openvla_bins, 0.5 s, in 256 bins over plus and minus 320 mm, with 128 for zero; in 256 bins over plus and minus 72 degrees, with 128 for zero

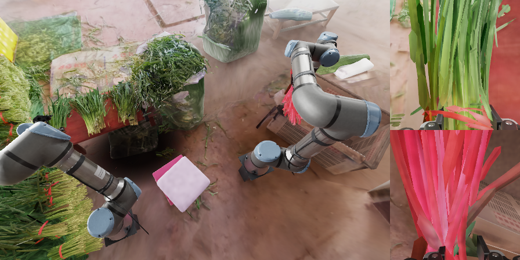R 617 -244 1106, -8 65 75, 95 28 -15, 38. L -903 20 1216, -18 6 98, 92 -33 19, 51. Camera 1347, 0 -48 -88

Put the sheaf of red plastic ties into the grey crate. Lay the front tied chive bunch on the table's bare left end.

174 130 130 126 154 183 1 128 128 128 128 128 128 32
